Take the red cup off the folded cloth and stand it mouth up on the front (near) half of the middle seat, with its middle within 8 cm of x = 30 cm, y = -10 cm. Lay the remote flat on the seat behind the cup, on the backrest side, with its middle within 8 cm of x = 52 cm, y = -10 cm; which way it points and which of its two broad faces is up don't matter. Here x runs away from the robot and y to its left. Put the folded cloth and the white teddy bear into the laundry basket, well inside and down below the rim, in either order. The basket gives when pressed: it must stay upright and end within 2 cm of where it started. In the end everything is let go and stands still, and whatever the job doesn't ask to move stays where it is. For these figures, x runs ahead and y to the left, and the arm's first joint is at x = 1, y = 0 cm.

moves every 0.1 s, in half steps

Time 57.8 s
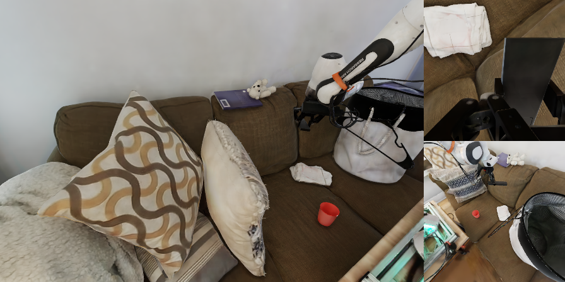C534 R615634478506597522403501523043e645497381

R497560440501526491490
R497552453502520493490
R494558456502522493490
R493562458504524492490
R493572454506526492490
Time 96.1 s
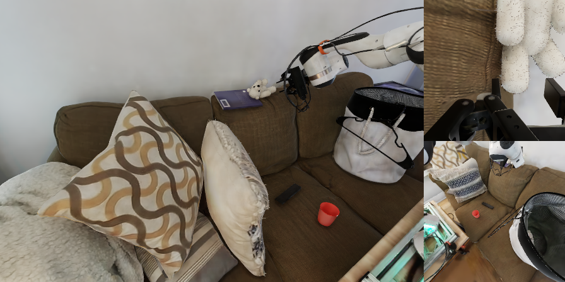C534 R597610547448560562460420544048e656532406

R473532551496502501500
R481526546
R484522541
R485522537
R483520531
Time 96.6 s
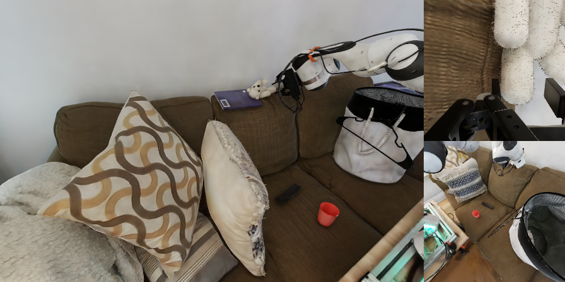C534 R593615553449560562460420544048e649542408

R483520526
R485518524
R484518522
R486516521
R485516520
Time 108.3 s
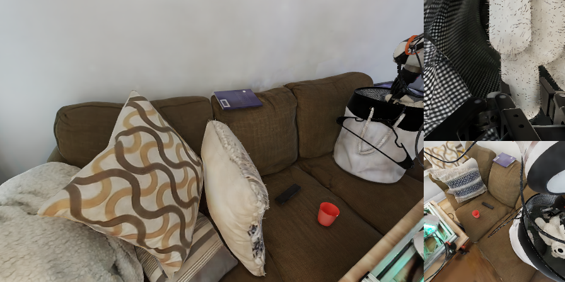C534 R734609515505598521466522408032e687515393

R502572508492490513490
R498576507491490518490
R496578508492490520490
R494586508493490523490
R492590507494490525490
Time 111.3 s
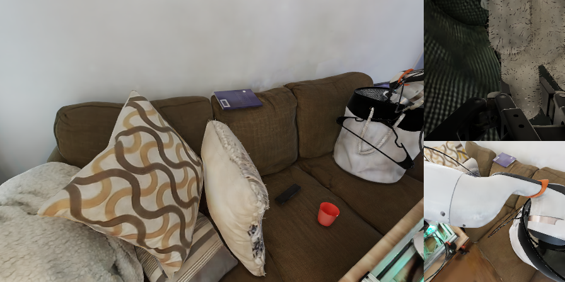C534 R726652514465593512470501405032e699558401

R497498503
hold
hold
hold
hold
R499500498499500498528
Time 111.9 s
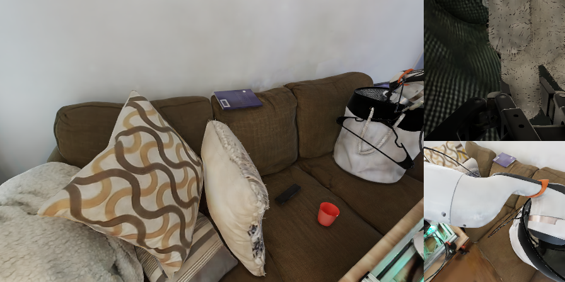C534 R725652515464593513470501405031e699559401

R499500498499500498529
R501500497499500498529
R501500497499500498520
R503500497499500498511
R503500497
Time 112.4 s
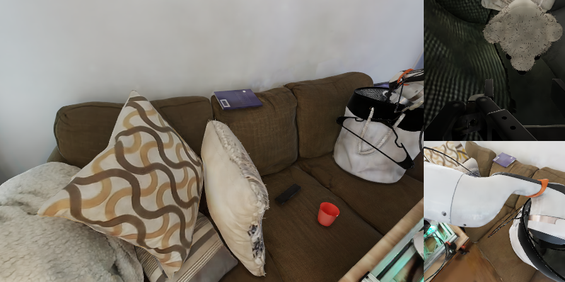C534 R725652515464593512470501404060e699559401

R503500497
hold
hold
hold
hold
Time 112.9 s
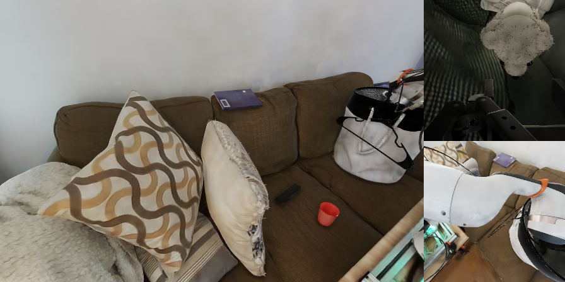C534 R725652514465593512470501404060e699558401

hold
hold
R513460502500500487500
R525420505503502476500
R534384501501502466500
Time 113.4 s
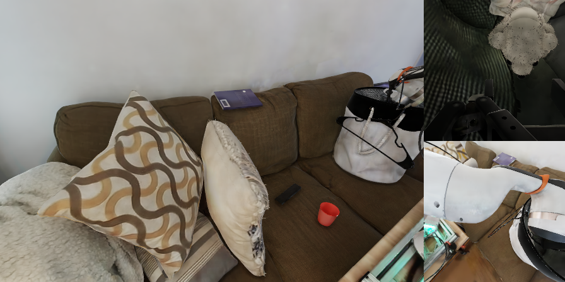C534 R727649516469594514470505405060e699554401

R534362495498502461500
R532356488498504461500
R527362485498504463500
R520368483501506466500
R514372485503506470500
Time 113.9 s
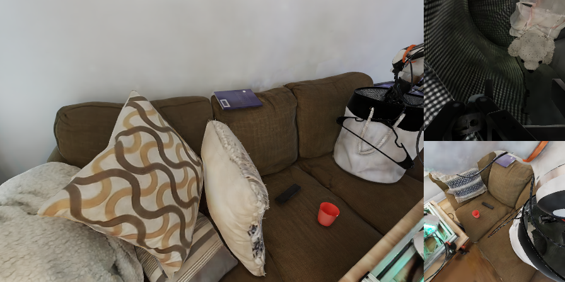C534 R735619518495598518472516405060e692528398

R504372488506504475500
R497372490510504478500
R489370493513504481500
R484370495513504483500
R482370495514504485500
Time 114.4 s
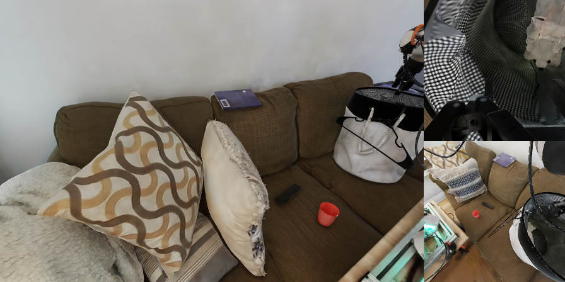C534 R737593518508596526473527408060e686511391

R480370498514502485500
R482412497509502489500
R485454499504502492500
R490490501
R494508506
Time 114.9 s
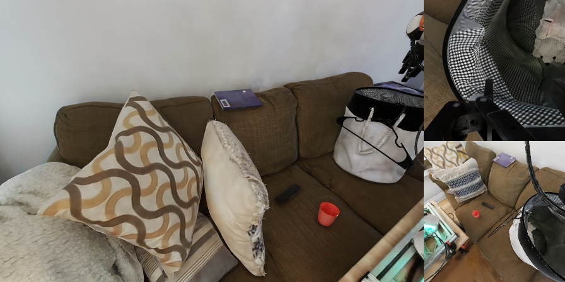C534 R735579517512594531474533409060e683503385

R495510510
R494506513
R494502513
R496502512
R499502511
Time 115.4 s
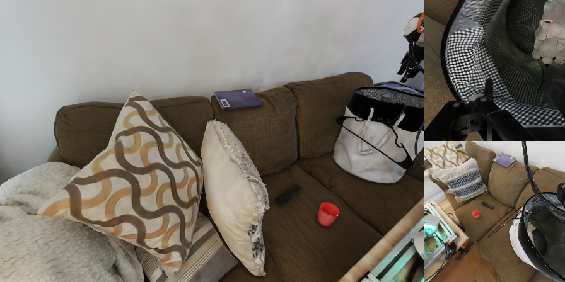C534 R734579517514594531474533409060e682502385

R502502508
R502502508
R502500508
R502498508
R502498506
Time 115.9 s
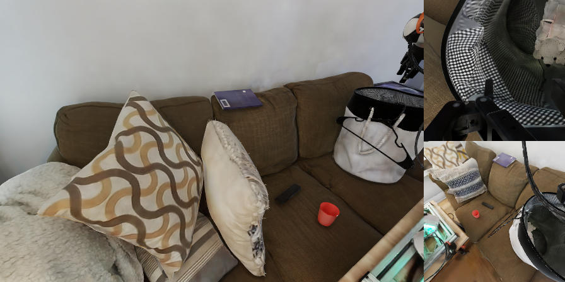C534 R734580517514594531474534409060e682503386

R501498504
hold
hold
hold
hold
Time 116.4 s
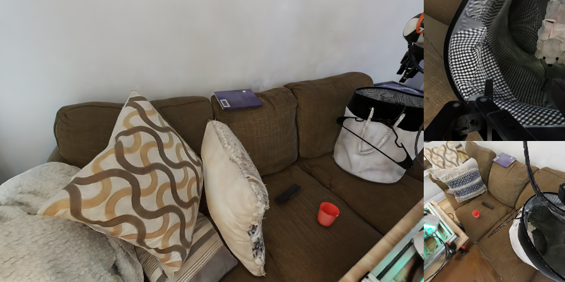C534 R734580518514594531474534410060e683503386

hold
hold
hold
hold
hold
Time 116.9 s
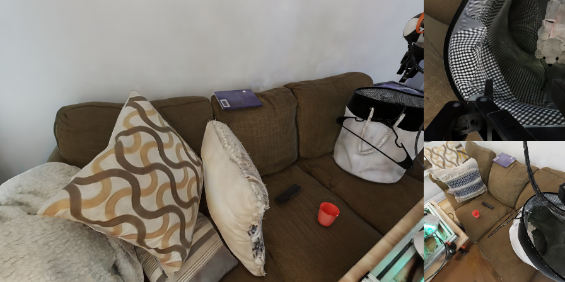C534 R734580518514594531474534410060e683503386

hold
hold
hold
hold
hold
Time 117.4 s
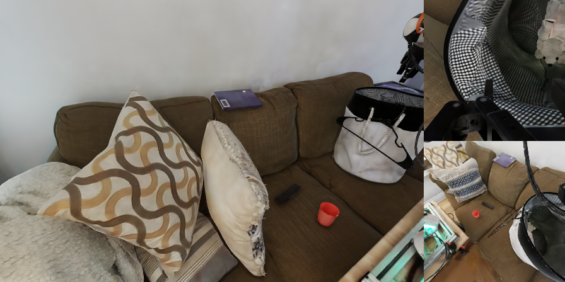C534 R734580518514594531474534410060e683503386

done
